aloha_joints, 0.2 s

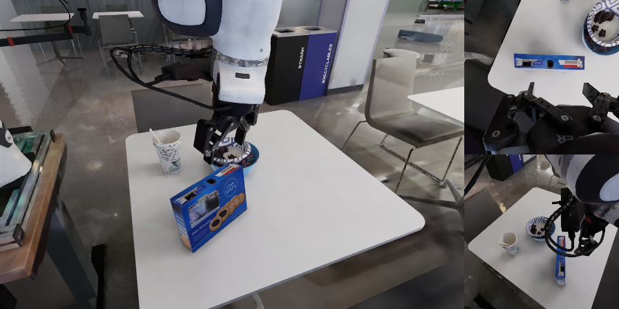R joints -30 28 -5 -92 8 111 24, 544 -340 246, -7 17 -98, 89 46 1, 88. Camera 401 -761 553, 29 76 -57, 94 -35 1
[-0.528, 0.487, -0.080, -1.603, 0.144, 1.945, 0.417, 1.00]

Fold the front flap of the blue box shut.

[-0.516, 0.496, -0.085, -1.591, 0.133, 1.942, 0.450, 1.00]
